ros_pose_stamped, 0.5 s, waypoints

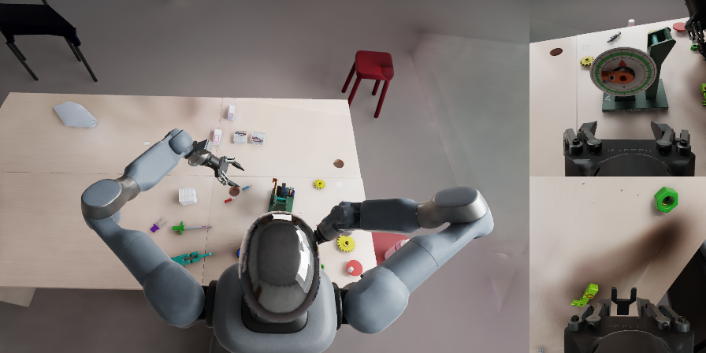R 240 -85 67, -25 60 -76, -96 -25 12, 35. L 530 125 168, -6 -71 -70, -98 17 -9, 76. Camera -116 27 1247, 52 0 -85, 2 -100 1
right_pose: {position: {x: 0.2401, y: -0.0850, z: 0.0668}, orientation: {x: -0.730, y: 0.590, z: 0.304, w: 0.162}}
right_gripper: {position: 0.0346}
left_pose: {position: {x: 0.5298, y: 0.1248, z: 0.1681}, orientation: {x: 0.580, y: -0.717, z: 0.278, w: 0.269}}
left_gripper: {position: 0.0759}

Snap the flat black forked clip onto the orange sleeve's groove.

right_pose: {position: {x: 0.2913, y: -0.1246, z: 0.0905}, orientation: {x: -0.594, y: 0.665, z: 0.407, w: 0.197}}
right_gripper: {position: 0.0000}
left_pose: {position: {x: 0.5297, y: 0.1246, z: 0.1681}, orientation: {x: 0.580, y: -0.717, z: 0.278, w: 0.270}}
